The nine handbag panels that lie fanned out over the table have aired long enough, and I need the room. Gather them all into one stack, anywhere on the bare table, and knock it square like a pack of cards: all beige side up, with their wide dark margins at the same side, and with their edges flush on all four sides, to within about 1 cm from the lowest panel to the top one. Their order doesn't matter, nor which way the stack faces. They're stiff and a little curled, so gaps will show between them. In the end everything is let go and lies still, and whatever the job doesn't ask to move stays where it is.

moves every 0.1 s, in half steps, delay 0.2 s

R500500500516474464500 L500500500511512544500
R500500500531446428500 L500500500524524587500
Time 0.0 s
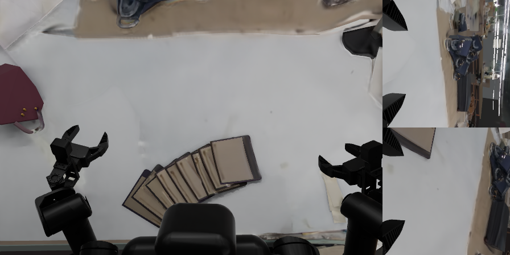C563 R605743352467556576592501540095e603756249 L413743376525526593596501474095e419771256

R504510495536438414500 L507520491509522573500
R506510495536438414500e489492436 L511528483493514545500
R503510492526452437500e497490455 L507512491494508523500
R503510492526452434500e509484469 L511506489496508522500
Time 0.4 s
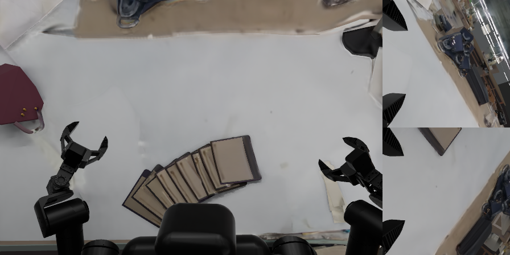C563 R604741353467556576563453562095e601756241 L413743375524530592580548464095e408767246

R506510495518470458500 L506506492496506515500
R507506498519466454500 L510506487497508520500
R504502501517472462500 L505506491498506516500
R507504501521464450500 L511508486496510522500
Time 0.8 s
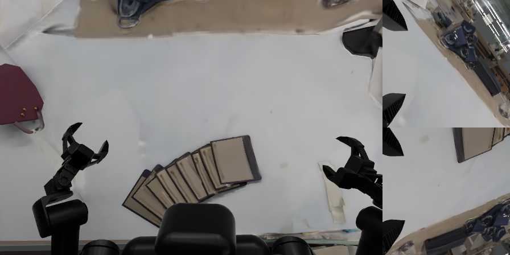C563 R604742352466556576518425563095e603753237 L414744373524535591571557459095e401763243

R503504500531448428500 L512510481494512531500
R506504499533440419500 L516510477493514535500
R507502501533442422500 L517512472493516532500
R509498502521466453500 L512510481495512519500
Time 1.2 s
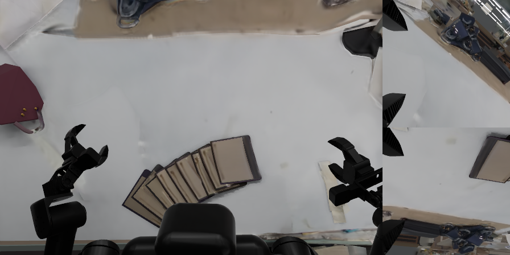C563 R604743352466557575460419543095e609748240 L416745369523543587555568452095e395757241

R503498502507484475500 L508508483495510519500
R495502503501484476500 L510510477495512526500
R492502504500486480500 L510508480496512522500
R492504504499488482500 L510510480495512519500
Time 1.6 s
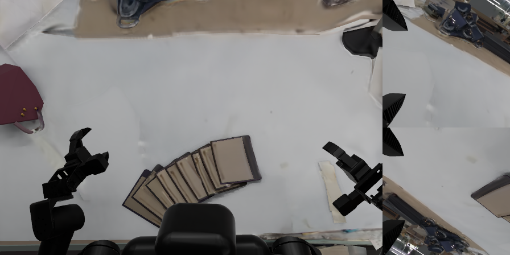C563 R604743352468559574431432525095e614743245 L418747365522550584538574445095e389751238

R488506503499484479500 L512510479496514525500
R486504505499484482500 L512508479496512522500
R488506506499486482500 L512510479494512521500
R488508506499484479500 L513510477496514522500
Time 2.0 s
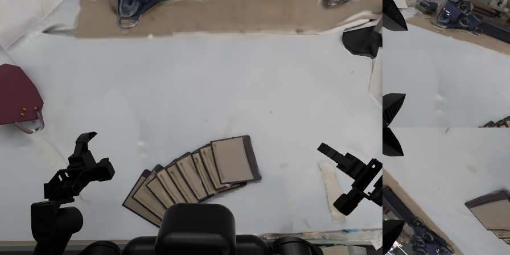C563 R602745353469564570421442518095e618739249 L420749361521556580522577440095e384746236

R486506505498484480500e520468510 L513510477494514521500
R486506505499484482500e519466508 L511510476494514521500
R485512503498482480500 L513508474496516522500
R483512502498482480500 L513510474495516519500
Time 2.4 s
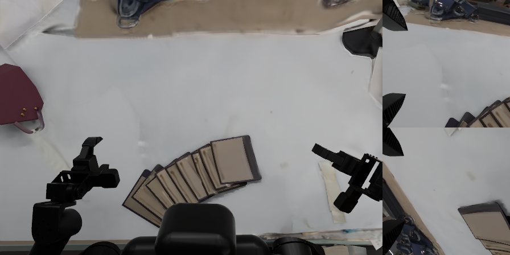C563 R600746354471569566412454509095e621735252 L422751357520562576504577436095e381741234

R484508505498484480500 L513510477495516519500
R481508505499482482500 L511512476494516521500
R481510505499482482500e517462511 L513512474494516521500
R488504503499490489500e515464497 L508506483496510512500e501500498
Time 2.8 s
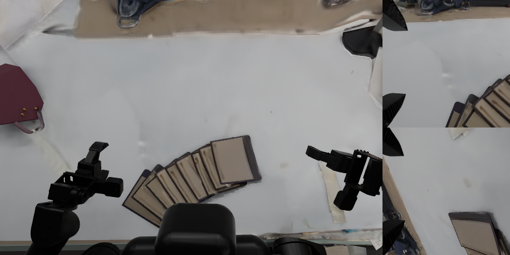C563 R597749355473574562406467498095e624729255 L425753352519568571486573434095e379737233

R490506500497490488500 L510506485497510510500e503504500
R486512502497484485500 L512506481496514515500
R482512504498480483500 L514510475494516518500
R488506503499488489500 L507506485497510510500
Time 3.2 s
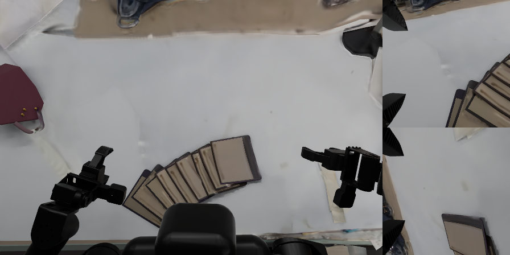C563 R594750355475577558403476489095e626723257 L427755348518572567473569433095e378735233

R486506505497488490500e512458501 L508506483497512510500
R484508505498484486500e515448504 L510508477496516515500
R483512502496482482500 L511510476494518518500
R487510500497488490500 L508506483496510512500
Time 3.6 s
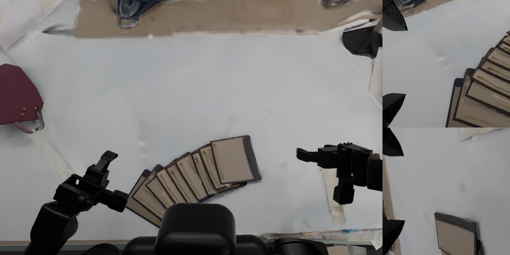C563 R591751357476580555403485479095e628717259 L429756344517576563460564435095e377733233

R488510503497488490500 L510506485497512510500e499502504
R484512505498484486500 L512510479495516513500e499502504
R481510505498480483500 L512510479495516516500
R486508502497486490500e504456511 L508506486497512510500
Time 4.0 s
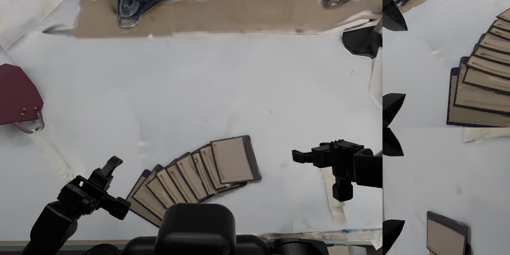C563 R588754357478583551405493470095e629710262 L431758339516580558447557437095e376731234

R486508502497488490500e503452512 L512506481495514509500
R483514502495484486500 L510508477495516513500
R479514504497480485500 L511510476493518515500
R489512501497488490500 L508506483495512509500
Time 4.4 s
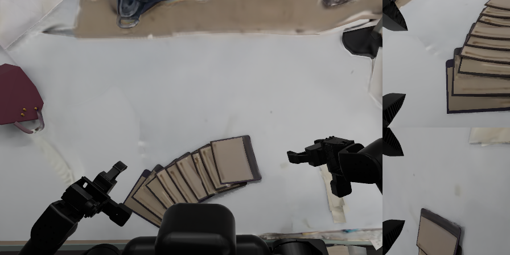C563 R585755358479586547409500459095e630700265 L433760336515583554436550441095e374729235

R487514500495486491500 L508506483497514510500
R483514502494482488500 L513510477495518513500
R480516502497480485500 L515510474493520515500e492492519
R487512500497486490500 L509506482495514509500e499502512
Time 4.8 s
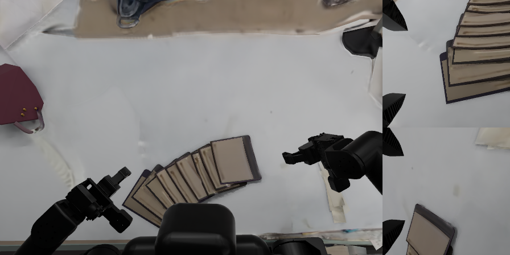C563 R582757360481588543414506449095e629691270 L435761332513586550426542447095e373727237

R487512500495486491500 L510504485497514508500
R485514503496482489500 L510508480494518511500
R482516504495480486500 L513510477493520512500
R488512499496488492500 L505506487495512509500
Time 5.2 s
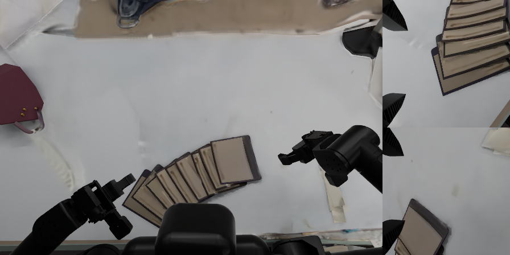C563 R579759361483590539422512439095e626683275 L437763327512589545417534455095e371725240

R487512500496486492500 L507508485495514509500
R482514504495480491500 L513510477494520511500
R479514504494478488500 L513510474491522511500
R481514505494478488500 L513510474490522513500
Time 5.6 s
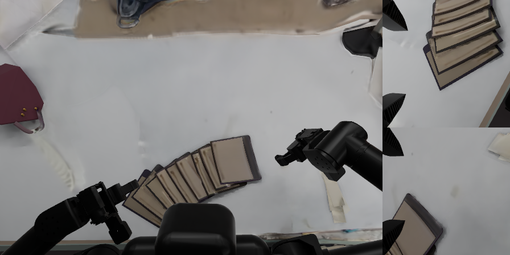C563 R575762361485593534431515429095e623676281 L439764324511591540411526464095e369720245

R479514504494476488500 L510510477492524514500
R482514504494478488500 L510510477493522512500e493476532
R481514505493476489500e467468535 L512510479493522509500
R479514507493474489500 L513510477490526510500
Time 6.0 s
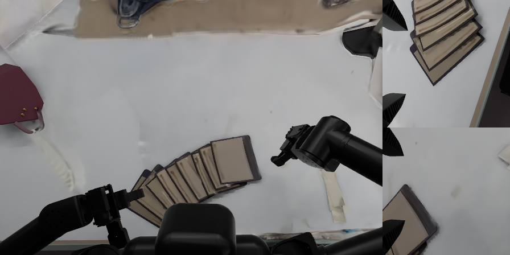C563 R571764362488595528445517419095e617670288 L441766319508594533404516478095e367714252

R488514503493480489500 L508508481493522509500
R486514502493480489500 L506506482493522509500
R484512505495476491500 L510508480491524508500
R484512505493478492500 L507508485493522509500
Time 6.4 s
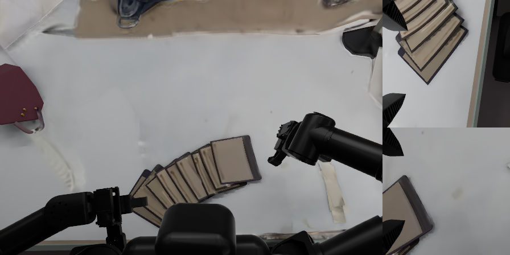C563 R568767363491597522460517410095e611665295 L444768314508596525401509494095e366707260

R486512502493480492500 L505508484493520509500
R488510503493480492500 L507506485492520507500
R489510501495480494500 L505506487492520507500
R493508502497486495500 L503506490495514506500
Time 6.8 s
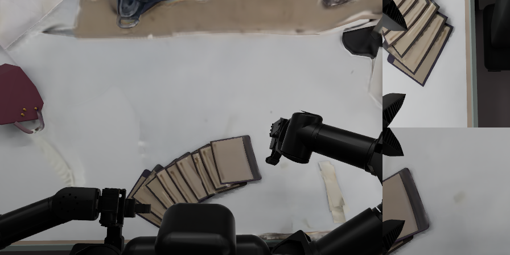C563 R564768364493598516476514404095e606663299 L446769310506598519401504509095e366697268

R493508499494486495500 L503504490494514505500
R492508501494484495500 L504504488492516504500
R493508502495486496500 L503504492495516503500
R494508501495486496500 L503504492495514503500
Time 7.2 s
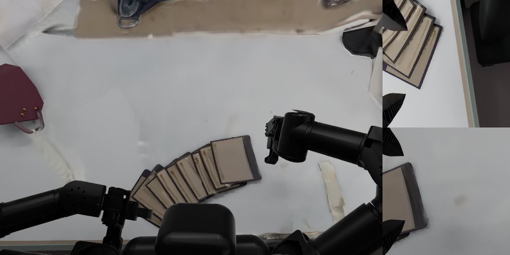C563 R562769365494599513488512401095e603662302 L446770308504599514402501520095e368691275

R496506502495488496500 L502504494496512505500
R496506499495488496500 L502504494496512505500
R497506500495488496500 L502504494495512503500
R497506500495488496500 L502502494493512502500
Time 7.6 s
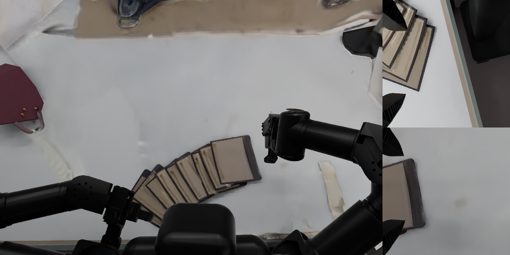C563 R561770365496599509498509400095e600661305 L447771306503599511405499530095e371686280

R496506502495488496500 L502502494496512502500
R496506499495488496500 L502502494496512502500
R497506500497490498500 L502502494495512503500
R497506500495488496500 L501502496495512503500
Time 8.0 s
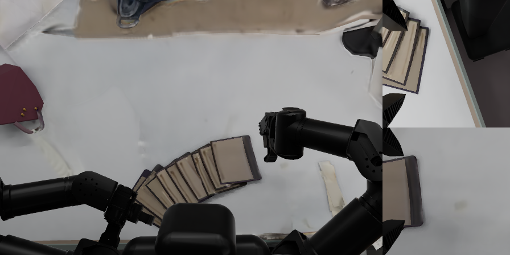C563 R560771365497600506507506400095e598661306 L448772305502600507407499538095e373682284

R497506500495486496500 L502504494493514502500
R494506501495484496500 L502504494493516502500
R497506500492484497500 L504502495493516502500
R497504500494488498500 L502502497496512502500
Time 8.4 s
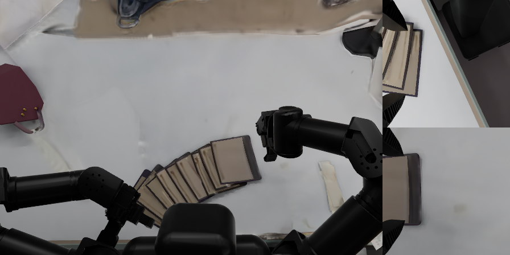C563 R559772365499600503517503401095e596661308 L448772304501600502412500547095e376679289

L500502500499506502500
hold
hold
hold
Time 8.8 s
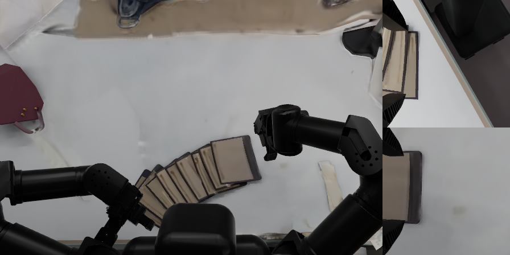C563 R558772366500600500522500402095e595661309 L449772303500600500414500552095e378677292

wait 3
R503512500 L498512499
R506524502 L498522499
R507530501 L498528496
R506530502 L498530496
R506528502 L498530496
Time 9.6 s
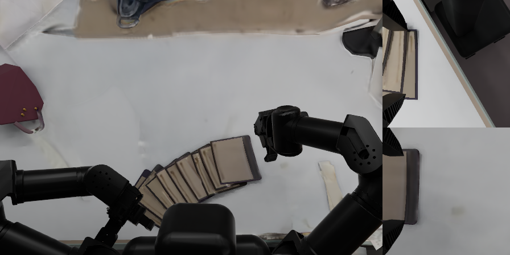C563 R559776366500600500522500402095e595663310 L448776304500600501415499552095e378679293

R506528502500502500500 L497530498
R506526502 L497526498
R508526503 L497526498497496500500
R510526503 L497528498
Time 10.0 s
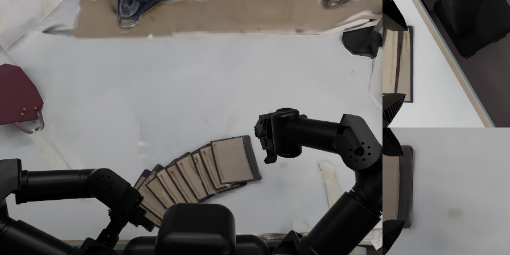C563 R560782366500600500521500402095e595666312 L448782303500600501415500552095e378682294

R510528503 L496528499
R510526503500502500500 L495526496
R509524502 L497524498
R508522503 L497522498
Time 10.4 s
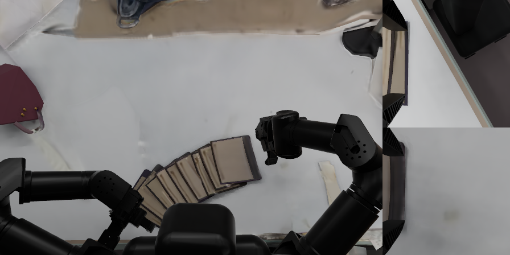C563 R562787367500600500521500402095e595669314 L447787304500600500414500551095e379684296

R506518502 L497518498
R503516502 L497516498
R502514501500502500500 L498516499
R502514501 L498516499
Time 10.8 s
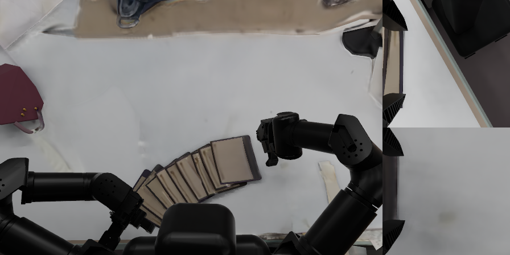C563 R564791367500600500521500402095e595671315 L447791303500600500414500551095e379686297

R500514503 L500516497500498500500
R499512502 L500514497
R499510502 L500512497
R499510502 L500510500
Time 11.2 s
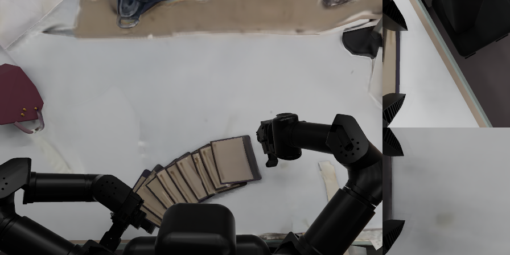C563 R564794367500600499520499402095e595673316 L447794303500600500414500551095e379687298

R499508502502502501500 L500510500
R499508502e491498505 L500510500
R499506502e491498505 L498510499
R500502503 L498506499
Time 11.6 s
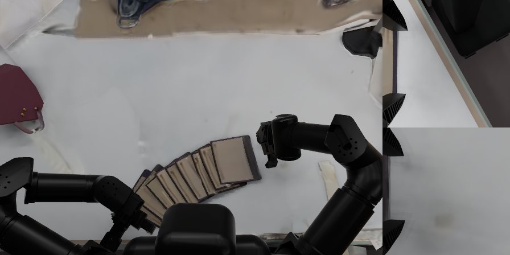C563 R564796367500600500519500402095e594674317 L447795303500600500414500551095e379688298

R500502503501500498495 L498506499500498500495
R499506502501500498495 L500508500500498500495
R499508502500502500495 L501508498500498500495
R499508502500502500495 L500508500500498500495
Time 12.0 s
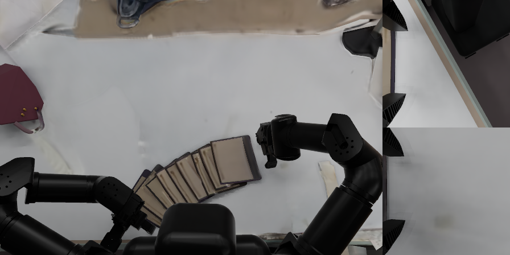C563 R564797367501600500520500402092e593674317 L446797303500600500414500551092e380689299

R499508502502500501495 L498508499500498500495
R497506500502500501495 L498510499500498500495
R500506500500500500495 L500510497500500500495
R500506500500500500495 L500508497500500500495
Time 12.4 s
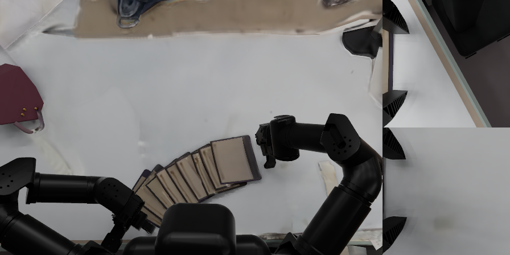C563 R564798367500600500519500402086e592675318 L446798303500600500413500550086e380690299

R499504502500500500495 L500504500498498499495
R499502502500500500495 L500500500498498499495
R499500502502500501495 L498500499499500502495
R497498500502500501495 L500500500500500500495
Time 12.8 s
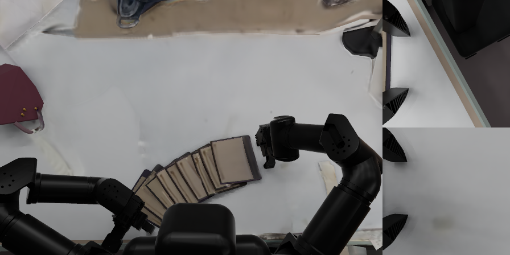C563 R564799367501600500519500402080e592675318 L447799303500600500413500550080e380690299

R497498500500500500495 L499500502500500500495
R497500500499500502495 L500500500500500500495
R499500502500500500495 L500500500500500500495
R500502500500502500495 L500500500500500500495
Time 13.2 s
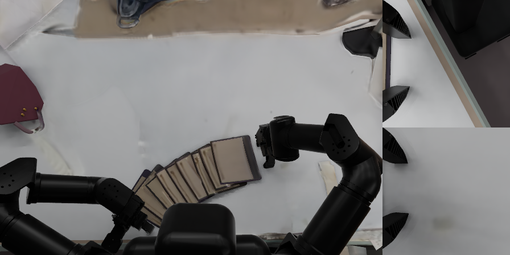C563 R564799367501600500519500402077e592675318 L446799303500600500413500550076e380690299

R500502497500502500495 L500500500500500500509
R500502497500500500495
R500502497500500500509
hold
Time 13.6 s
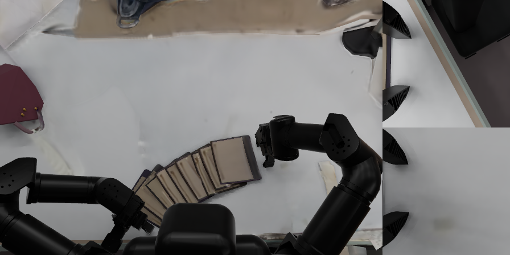C563 R564799368501600500519500402075e592675318 L446799303500600500413500550076e380690299

hold
R500510497500500500519
R500518497500500500519
R497520495499500502515
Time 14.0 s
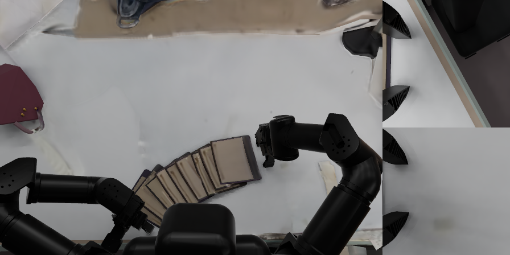C563 R564799368501600501519501402079e592676319 L446799303500600500413500550076e380690299

R494514498500500500506
R490506500
R483502499
R474502495499498502500
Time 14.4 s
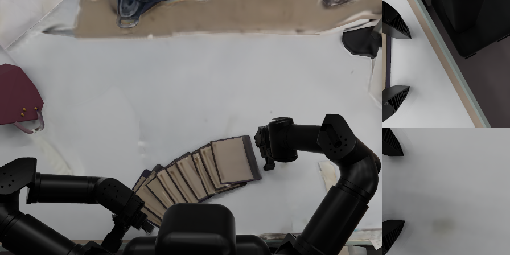C563 R563802367501600500519500402095e591677320 L446799303500600500413500550076e380690299

R469502491499496502500
R478502493
R477502494499496502500
R472502493499492502500
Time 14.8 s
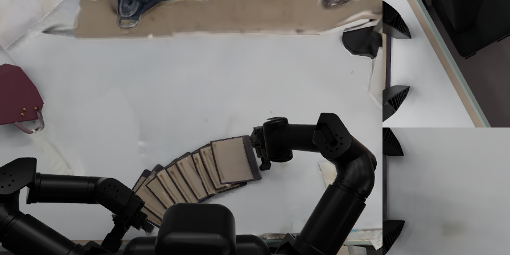C563 R559802367501600501520500402095e589677321 L446799303500600500413500550076e380690299

R465502493499492502500
R462504490499490502500
R500500500500500500500
R500500500500500500500
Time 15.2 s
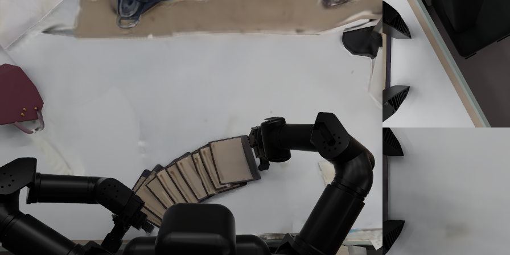C563 R557802367502600501523500403095e588677321 L446799303500600500413500550076e380690299

R510500500
hold
hold
hold
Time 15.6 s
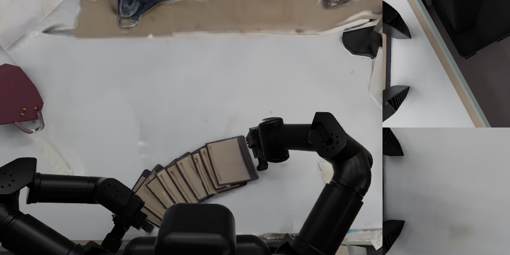C563 R557802367502600500523500403095e588677321 L446799303500600500413500550076e380690299

R499498502
R499496502500500503500
R500496500
R502496501
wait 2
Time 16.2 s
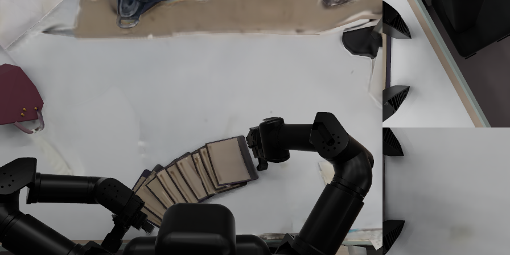C563 R557802367501600500523500403095e588677321 L446799303500600500413500550076e380690299

R500500500
R497502500499500502500
R493502499499498502500
R490502497500496500500
R484502495500494500500
R478500496500494500500
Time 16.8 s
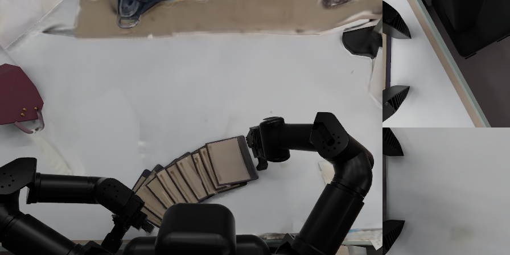C563 R556802367500600500524500403095e588677321 L446799303500600500413500550076e380690299

R475500496500494500500
R472502493500492500500
R471504492499492502500
R469504491499492502500
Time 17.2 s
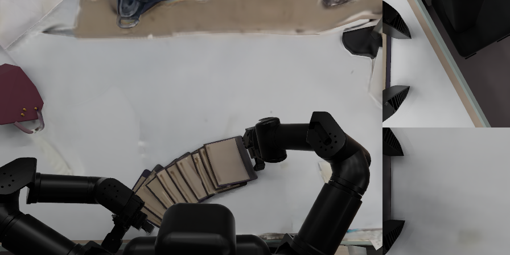C563 R552801366501600501528500404095e586677322 L446799303500600500413500550076e380690299

R467504490499492502500
R467504487499492502500
R465506486499492502500
R464506484499492502500
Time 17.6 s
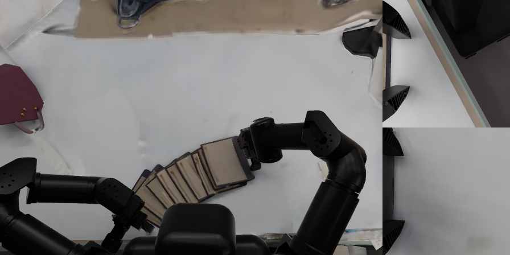C563 R548801366501600501532501405095e583676323 L446799303500600500413500550076e380690299

R462506483498492503500
R461508482498490503500
R462508480496490502500
R458508480496490502500
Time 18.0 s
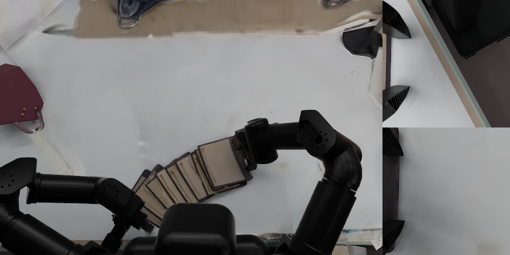C563 R544801366501600502536502407095e581676324 L446799303500600500413500550076e380690299

R500500500500500500500
R500500500500500500500
R507506498
R504504498
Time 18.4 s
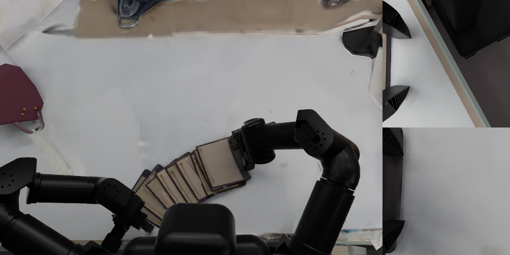C563 R543800366502600502537501407095e580676324 L446799303500600500413500550076e380690299

R506502499
hold
hold
R504496501
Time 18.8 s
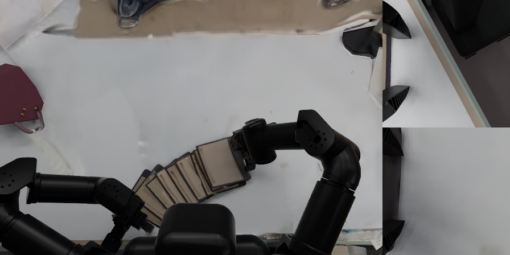C563 R543800366501600502538501407095e581676324 L446799303500600500413500550076e380690299

R506492502
R508492503
R509498502500500497500
R512500501501502496500
R510500503
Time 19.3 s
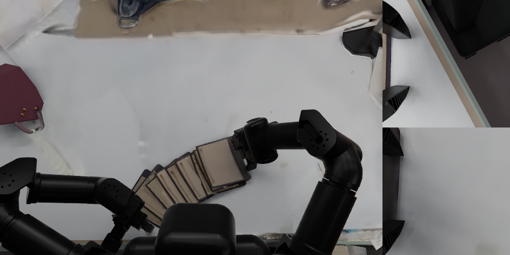C563 R545799366502600502537501407095e581675324 L446799303500600500413500550076e380690299

R506500502500500497500
R506500502500500497500
R506500502501500496500
R508500503
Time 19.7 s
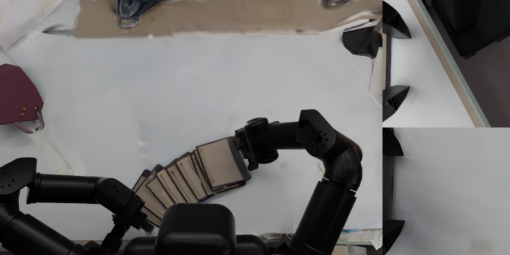C563 R546799366504600502537500407095e581675324 L446799303500600500413500550076e380690299

R506498502500500497500
R508498503
R503500502
R503502502501500498500
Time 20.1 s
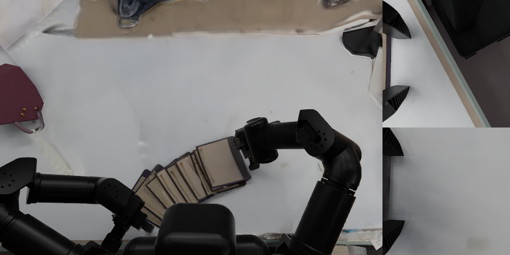C563 R548799367506600502536499407095e580675324 L446799303500600500413500550076e380690299

R506502502501502496500
R506504502
R504504501
R504504498
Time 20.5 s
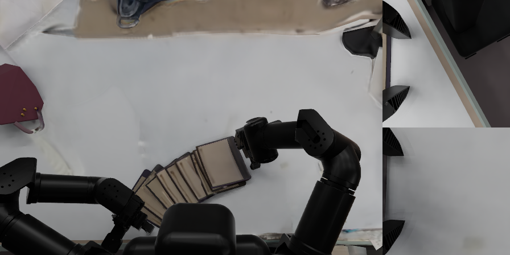C563 R549799367508600502535500406095e580675324 L446799303500600500413500550076e380690299

R501504498501500498495
R500502500501500498495
R498502499498500499495
R497502498497500500495
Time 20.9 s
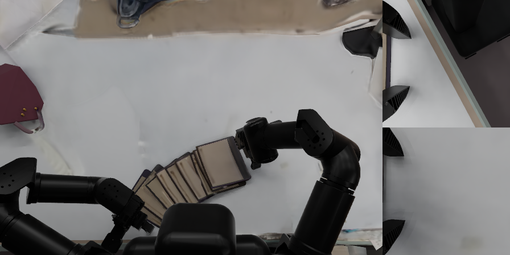C563 R550800368509600503535500406092e580675324 L446799303500600500413500550076e380690299

R497502498499500502495
R498502499500500500495
R498502499500500500495
R498500499500500500495
